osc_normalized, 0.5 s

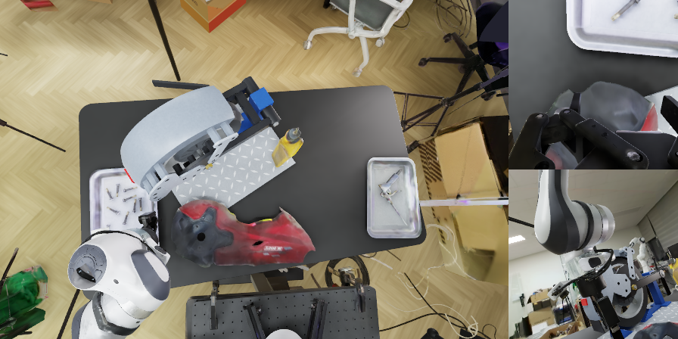R 412 330 112, 2 -11 -99, 100 6 2, 87. Camera 461 135 904, 15 -15 -98, -13 -98 13

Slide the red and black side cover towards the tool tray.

[-0.002, 0.005, -0.344, 0.104, 0.012, -0.005, -1.00]
